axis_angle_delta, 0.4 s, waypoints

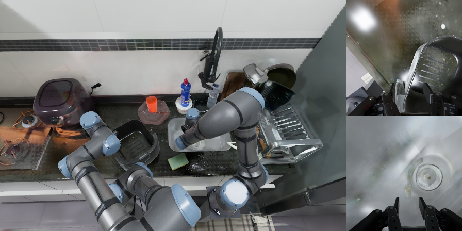R 453 -135 -98, 0 0 -100, -74 -67 0, 43. L 264 321 158, 4 -3 -100, 81 -59 5, 58. Camera -158 13 1083, 56 -3 -83, -3 -100 1

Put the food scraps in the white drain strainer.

right position: 0.0 -0.1 -0.1; rotation: -0.63 0.41 -0.66 0.1; gripper: 4.3
left position: -3.9 -3.0 -2.2; rotation: 0.00 -0.62 0.79 0.1; gripper: 5.8
